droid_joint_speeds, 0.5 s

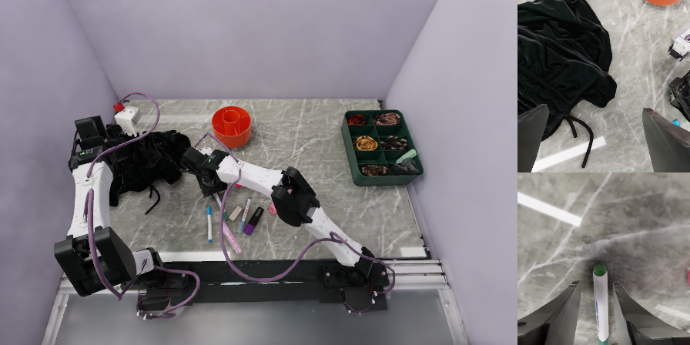R joints 59 145 128 -54 13 32, 289 148 27, 34 16 -93, 41 -91 0, 32. L joints 18 73 62 -35 33 20, 332 335 217, 73 -33 -60, -32 -94 12, 86. Camera -175 11 956, 50 -2 -86, -1 -100 2

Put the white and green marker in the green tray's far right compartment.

[0.00, 0.00, 0.00, 0.00, 0.00, 0.00, 0.63, 0.00, 0.00, 0.00, 0.00, 0.00, 0.00, 0.00]
